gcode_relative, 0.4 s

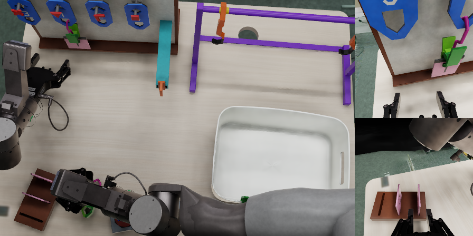R 233 263 56, 23 84 -50, 96 -26 0, 23. L 508 324 56, 86 -12 -50, -15 -99 -2, 64. Camera 124 9 975, 28 2 -96, 7 -100 0

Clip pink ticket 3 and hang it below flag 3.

T1 G91 G1 X3.3 Y10.7 Z-6.4 A0.0 B0.0 C0.0 S22.2
T2 G91 G1 X0.0 Y0.0 Z0.0 A0.0 B0.0 C0.0 S64.4
